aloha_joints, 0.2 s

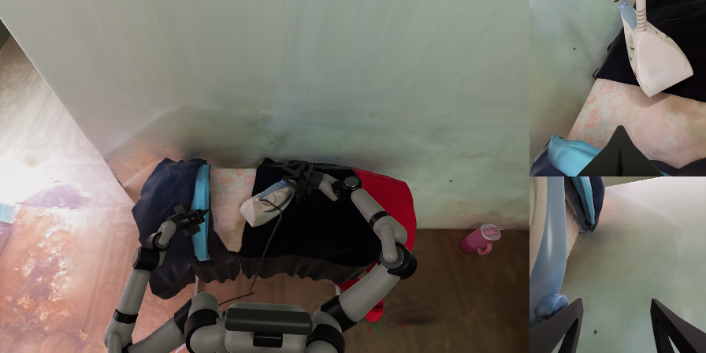R joints 51 151 66 -94 28 -47 10, 526 -50 176, 32 93 -18, 20 11 97, 54. L joints 48 64 84 -149 56 16 -53, 368 215 157, 62 -68 -39, -76 -41 -50, 0. Camera -91 22 1146, 52 0 -85, 5 -100 3
[0.835, 1.115, 1.462, -2.592, 0.977, 0.275, -0.923, 0.00, 0.882, 2.627, 1.147, -1.637, 0.484, -0.826, 0.172, 0.60]

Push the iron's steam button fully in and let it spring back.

[0.835, 1.115, 1.462, -2.592, 0.977, 0.275, -0.923, 0.00, 0.920, 2.633, 1.172, -1.633, 0.453, -0.821, 0.165, 0.60]
